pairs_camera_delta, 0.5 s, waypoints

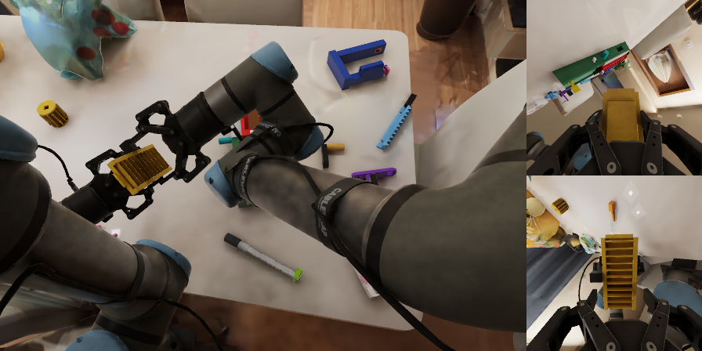R -222 -23 616, -80 53 27, 58 80 15, 88. L -235 -24 677, 77 -60 24, -58 -80 -15, 71. Camera 758, -8 -46 -88

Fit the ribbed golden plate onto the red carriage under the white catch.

R: position x=-8 y=+6 z=+4 rotation rx=-0.1 ry=-0.1 rz=-0.3 grip=-1 | L: position x=+0 y=+0 z=+0 grip=-39
